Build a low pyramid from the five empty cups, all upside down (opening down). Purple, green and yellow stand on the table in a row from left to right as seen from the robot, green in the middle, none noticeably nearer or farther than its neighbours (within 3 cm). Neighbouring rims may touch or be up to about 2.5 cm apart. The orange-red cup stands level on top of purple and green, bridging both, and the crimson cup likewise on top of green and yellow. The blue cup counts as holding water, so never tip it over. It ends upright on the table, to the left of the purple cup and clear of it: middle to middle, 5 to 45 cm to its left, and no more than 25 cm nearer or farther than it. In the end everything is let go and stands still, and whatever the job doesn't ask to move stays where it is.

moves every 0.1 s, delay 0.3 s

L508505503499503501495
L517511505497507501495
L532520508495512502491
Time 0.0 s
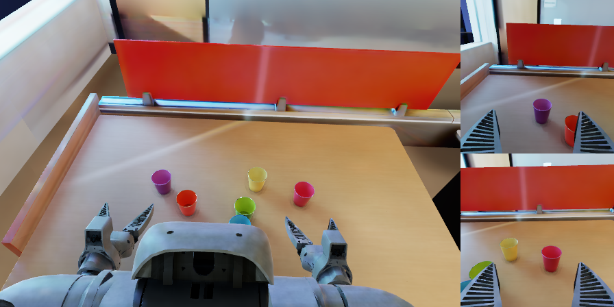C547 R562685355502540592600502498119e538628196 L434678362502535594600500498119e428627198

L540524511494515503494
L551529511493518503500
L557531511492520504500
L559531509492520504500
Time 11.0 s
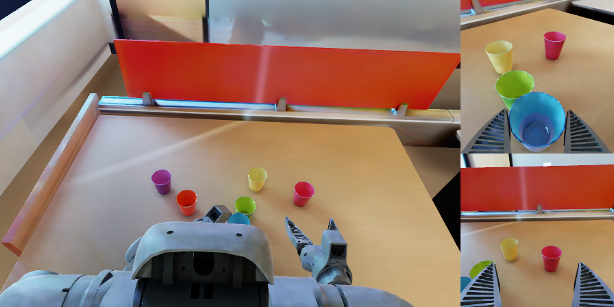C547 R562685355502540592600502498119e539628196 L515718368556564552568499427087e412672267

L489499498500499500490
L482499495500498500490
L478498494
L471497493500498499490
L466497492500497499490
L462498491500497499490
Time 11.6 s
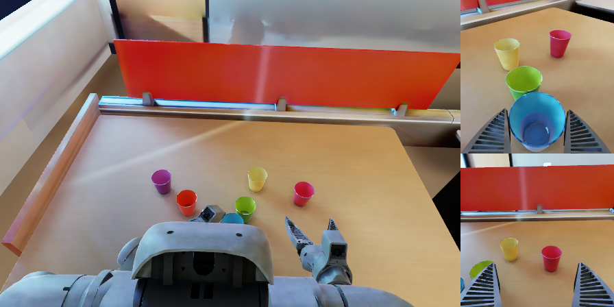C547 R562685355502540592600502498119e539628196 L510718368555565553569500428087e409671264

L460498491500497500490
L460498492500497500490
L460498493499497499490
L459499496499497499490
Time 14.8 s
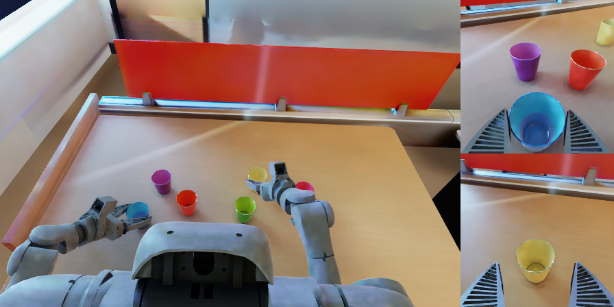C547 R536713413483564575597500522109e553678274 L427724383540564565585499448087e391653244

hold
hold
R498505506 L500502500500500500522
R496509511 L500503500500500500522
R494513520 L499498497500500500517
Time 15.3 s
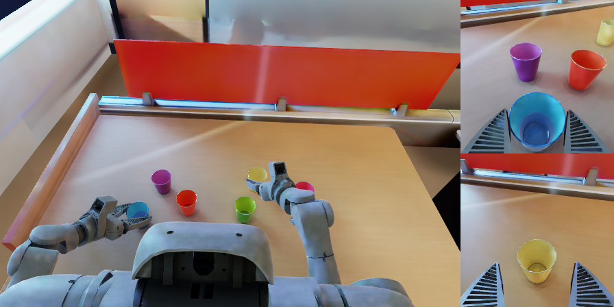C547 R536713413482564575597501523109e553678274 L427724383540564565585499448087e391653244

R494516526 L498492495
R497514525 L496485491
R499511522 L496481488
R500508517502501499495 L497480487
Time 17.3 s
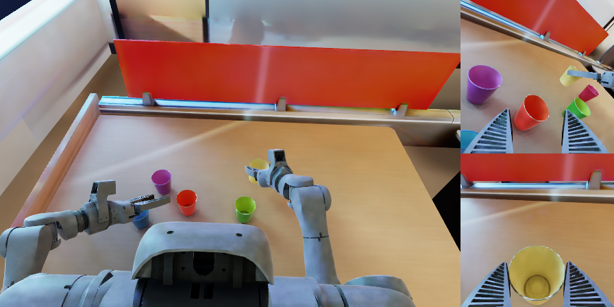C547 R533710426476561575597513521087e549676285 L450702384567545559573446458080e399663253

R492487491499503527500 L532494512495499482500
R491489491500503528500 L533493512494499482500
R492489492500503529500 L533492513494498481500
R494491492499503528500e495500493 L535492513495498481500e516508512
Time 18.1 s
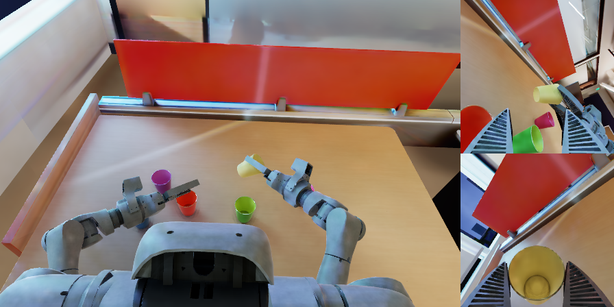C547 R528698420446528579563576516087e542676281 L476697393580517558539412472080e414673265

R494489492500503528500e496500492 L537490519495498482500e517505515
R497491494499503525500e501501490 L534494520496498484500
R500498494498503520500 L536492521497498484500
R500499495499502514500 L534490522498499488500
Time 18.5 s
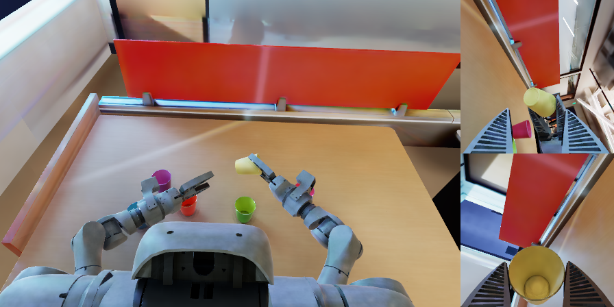C547 R527693417442505581529594515087e539676280 L491695399581502559517403481080e422676271

R500497497500502511500 L532490522498499492500
R502498499500501506500e507502493 L525492521499499497500
R502499500e511503491 L522494518e501499516
R504504499 L516495514e495498514
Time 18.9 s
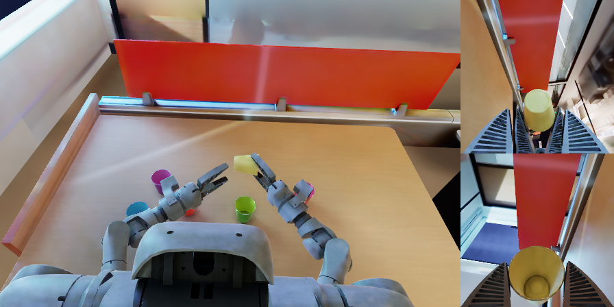C547 R525691415445491583505599514087e539676278 L505693407579492561500401486080e430677277

R503503499 L509499512
L507498509500500499495
L507497507501500499495
Re506501495 L504498504501500500490
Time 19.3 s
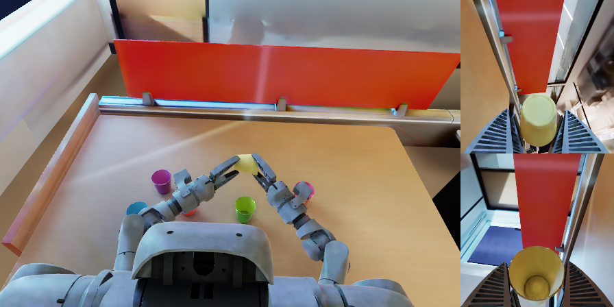C547 R526691415445489583502599514087e541676276 L513692413579491561499401487080e432677283

Re506501495 L501498502500500500490
R502503500 L500499500500500500490
L500498499500500499490
L499498499500500499490
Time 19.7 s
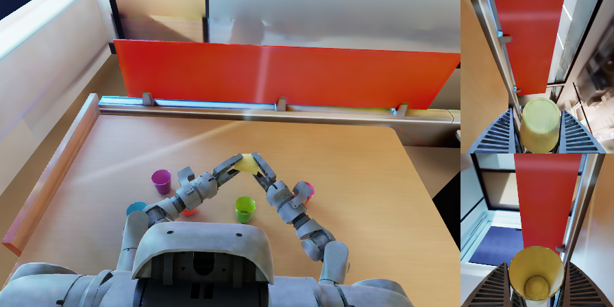C547 R526691415446489583501599514087e541676275 L516691415578491561499401486068e433677285

L499499500500500500490
L499499500500500500495
R500499500500500500522 L499500499500500500495
R500499500500500500522 L499500499500500500495
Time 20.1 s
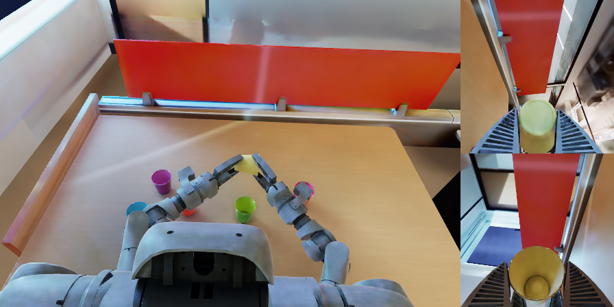C547 R526691415446490583502599514087e542677275 L516691416578490561499401486057e433677285

R505501493500500500515 L500500499500500500505
R509502486
R513504479501499498500 L500501501501501504500
R514506474501498496500 L499503502502502508500
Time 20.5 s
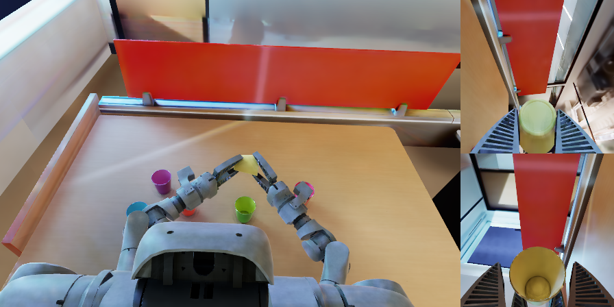C547 R526691414446489583502599514105e542677274 L516691416578491561499401486057e433677285

R511509475502496490500 L498506503504503515500
R506511477503495486500e526501482 L498508504505503520500
R502511480504493482500 L497508505506504524500
R503514481505492479500 L497509505507504527500e481494512
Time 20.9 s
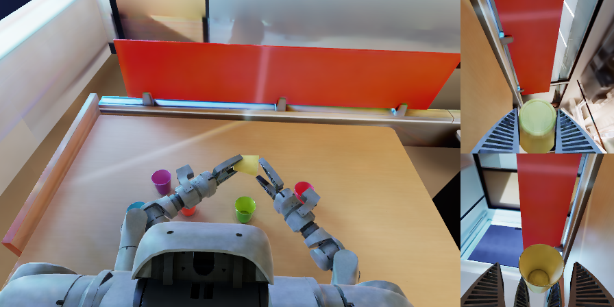C547 R531692407444490583505599516106e547677269 L515692416580495560506401485057e431676286

R502512483506491477500 L496508507508504528500
R501512484506491477500 L493509508508504528500
R500510485507492477500 L493508508507505527500
R499511486507492477500 L494508507507505527500
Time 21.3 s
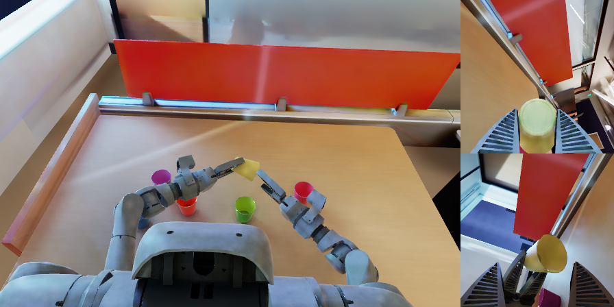C547 R532696399435501576528593523106e557677263 L515697417581517556537410475057e426675290

R498511487506491477500 L494508508508504527500
R498510487506491477500 L494507508508504527500
R498510488507491477500 L493508508507504527500e489486527
R498511488506491477500 L493509509507504527500e490484530
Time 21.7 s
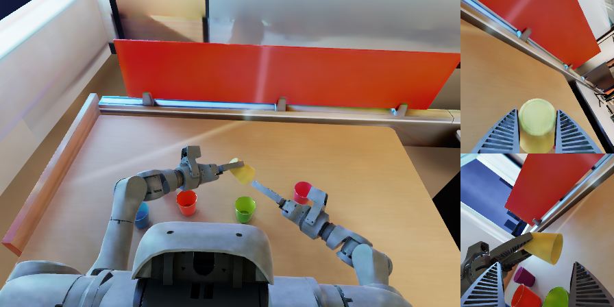C547 R531700394430517569552578534106e567675258 L513701420573541555565433464057e421672297

R499512488506492477500 L492511510508504527500
R499511488506492477500 L491512510508504527500
R498511488506491477500 L493514509506503523500
R499511489507491477500 L494514509506503520500
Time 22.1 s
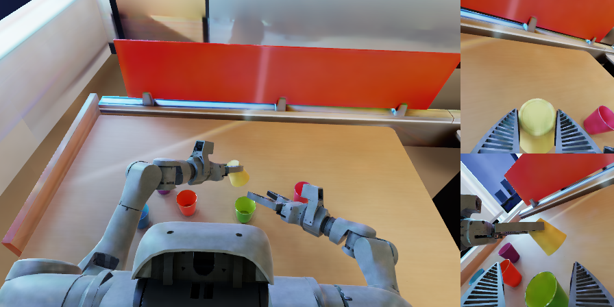C547 R530704389430534563569555547106e576673256 L511707422557560556582465454057e419667307

R499512488506492477500 L495520506504502513500e495489515
R499510488506492478500 L495524505502501508500e491491509
R500509489505493481500 L494521506501499504500
R501509491504494483500 L497517504
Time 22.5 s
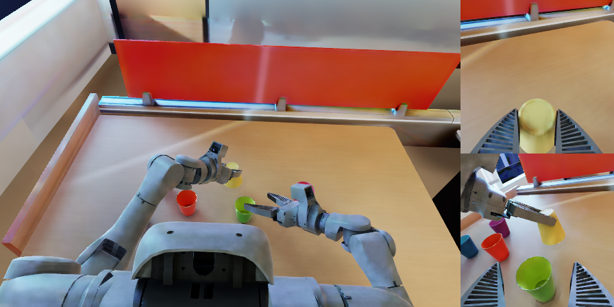C547 R529708385436550558576528559106e585669254 L510714424541570559585495448057e421663315

R501508494502496487500 L498513503
R502505497502497491500 L499512501
R504501501502499495500 L499506501e494497501
R503500501 L499503501e494497502
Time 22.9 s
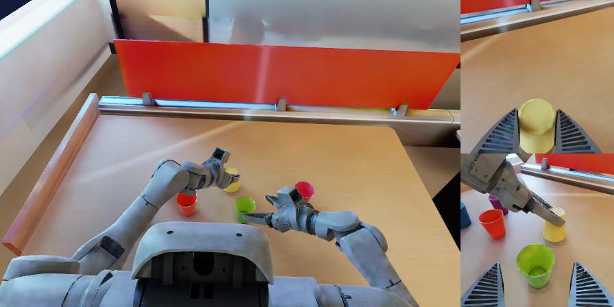C547 R527712381444562556574506567106e591665253 L509721425537571560585500448057e419661317

R503500501 L498499503
R503501500 L500499502
R503502500
R503502501
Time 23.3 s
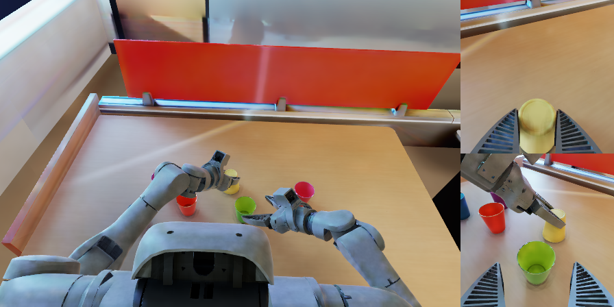C547 R527712381447564556573501569106e593664254 L508724425537571560585500448057e418661317

R503501501
hold
hold
hold
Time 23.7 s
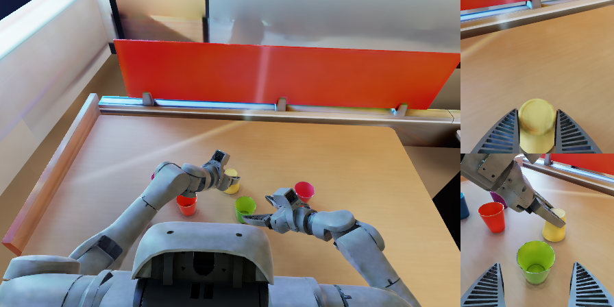C547 R527712381447564556573500569106e593664254 L508723425537571560585500448057e418661317

hold
R495505504 L500502500500500500516
R491510507 L500503500500500500516
R485514513 L499498499500500500511
R481516519 L498492498
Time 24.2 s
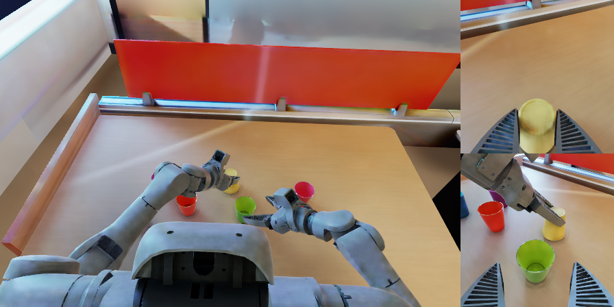C547 R528713381447564556573500569107e592664254 L508724425537571560585500448059e418661317

R482513520 L497485495
R485509519 L496481493e492497500
R488506515501500501495 L496480490499500496500e487497496
R490504512501500501495 L491479492499499494500
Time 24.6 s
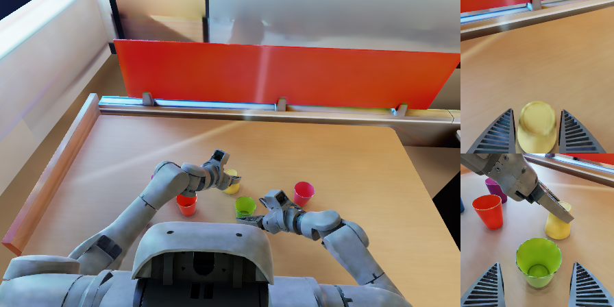C547 R522721384448565555573500569107e590667258 L508722425537571561586500448070e417661317

R494500508501500501490 L489484490498498491500
R496497504501500501490 L492488486497499490500
R497497503501500501490 L492490485497498487508
R497497502501500501490 L492489485497497485508e476500474
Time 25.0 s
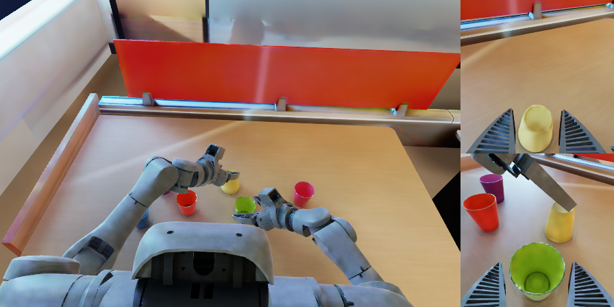C547 R519724389448565555573500568100e587669263 L506713422541569560586493449070e413660315

R497497502501500501490 L491491484497497484505e475499472
R497497501501499501490 L485492488497496485500
R498489501500499500495 L489493485496497484500
R499482500500500500495 L491494484496497484500
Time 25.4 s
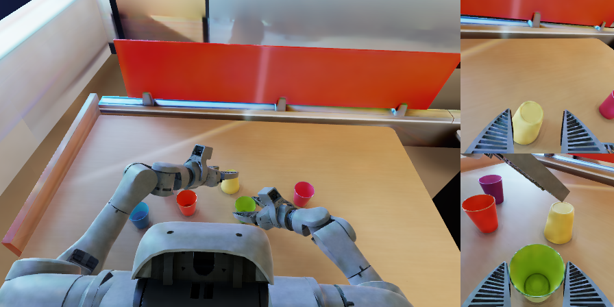C547 R519724390448565556573500568086e587669263 L503707417552562558584474453077e406662306

R498473501499501503495 L491495485496497484500
R497470500498502506505 L492495485496497483500
R495472503496503512500 L491496485496497483500
R493476504494504516500 L490498485496497484500
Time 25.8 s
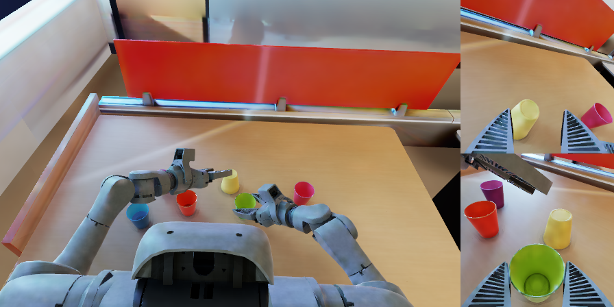C547 R519719390448564556573500568085e586669264 L499703413562552558578453458077e400662295

R493481506493506520500 L490498486496497484500
R491481508492507523500 L490497487496497483500
R491483508492508525500 L491496487496497483500
R491484508492508525500 L491496487496496484500
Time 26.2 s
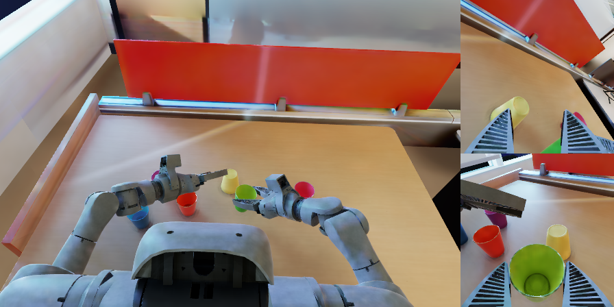C547 R518708392440557556575516564085e583671266 L495699408571539559566434464077e397664284

R491486508492508525500 L491496487496496484500
R491486508492508525500 L491496488496497483500
R492486509492508525500 L491496489496497483500
R492486509492508525500 L492495490496496483500
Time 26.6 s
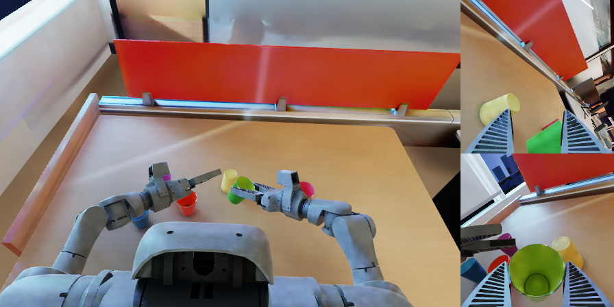C547 R515702396430541559571547552085e573675266 L492696404576526560551419471077e397664275

R492486509492508525500 L493494490496496483500
R491486509492508525500 L493494491496497483500
R492487510492508525500 L495494494496497484500
R492487510492508525500 L497495495496497485500
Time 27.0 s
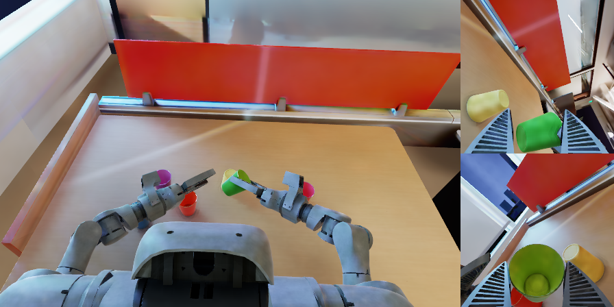C547 R513697400427523564556573539085e561677267 L489693400578511562531408477077e399666268

R493486510492508525500 L499495497497497487500
R493486510492507525500 L501496498498498489500
R493488509493506522500 L504496501498498492500
R494489508494506519500 L507496504498499493500
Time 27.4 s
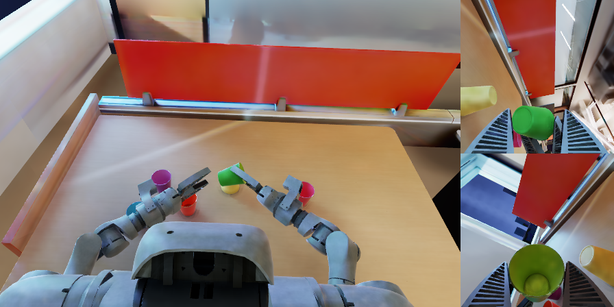C547 R511692404430505571532592525085e548677268 L487690398576498565511402483077e403668265

R495491505496504514500 L510496509499499495500
R496494503497503510500e497499494 L513496513
R499496501499502505500e506501492 L515496515
R502503499 L516496516
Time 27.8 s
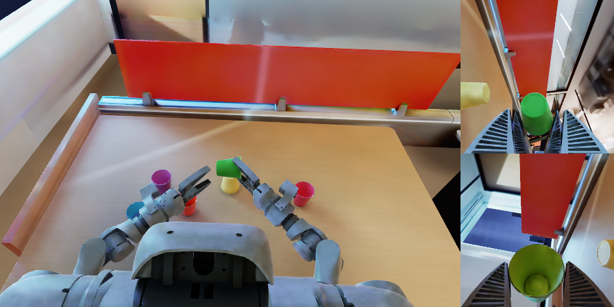C547 R509688408437492577507599516085e538676270 L489689399574492567501401487077e406670265

R502502499 L514497515
L512498513
L509499510500500500495
Re510502496 L508499507500500500495
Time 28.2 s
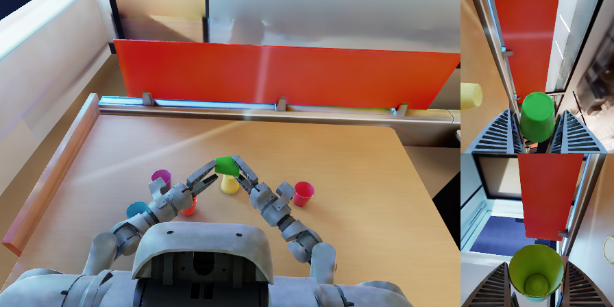C547 R508687408439489579501599514085e537676268 L495688404573490567499401487077e410672269

Re510502496 L504500504500500500490
R503504500 L502501501500500501490
L501501500500500501490
L501500500501500501490
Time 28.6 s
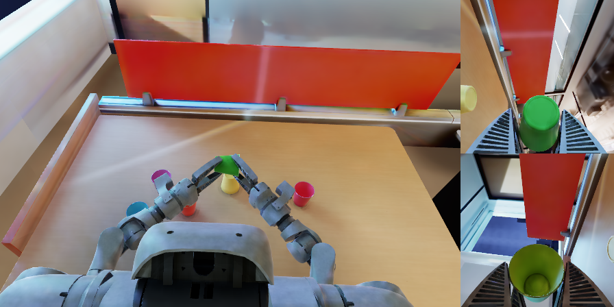C547 R508686408439488579500599515085e538676268 L498687408573490567499401487071e412673273

L501500500501500500490
L501500500500500500490
L501500500500500500490
L500500499500500500495
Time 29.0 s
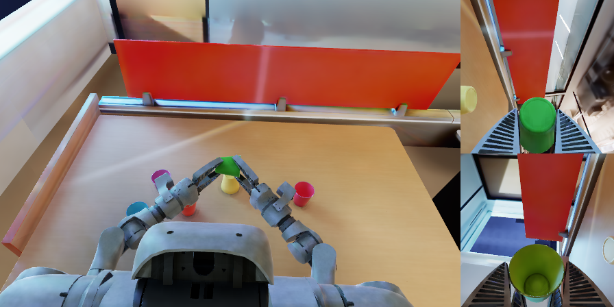C547 R509687408440489579501599514085e539676267 L498687408573490567499401487055e412673273

L500500499500500500495
L500500499500500500495
R499499499500499500523 L500501499500500500505
R499500499500499500523
